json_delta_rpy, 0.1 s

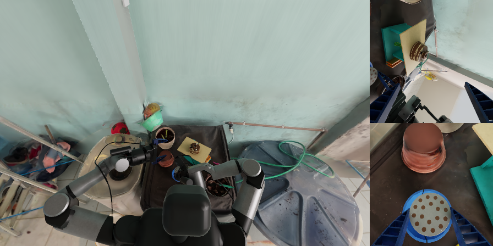R 366 16 96, 48 35 -80, 58 -81 0, 61. L 430 103 278, 53 -77 -36, 47 -10 88, 101. Camera -51 -15 1063, 67 0 -75, 2 -100 1

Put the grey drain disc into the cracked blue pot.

{"right": {"position": {"x": -1.7, "y": 0.5, "z": -3.6}, "grip": 0.20}, "left": {"grip": 1.00}}
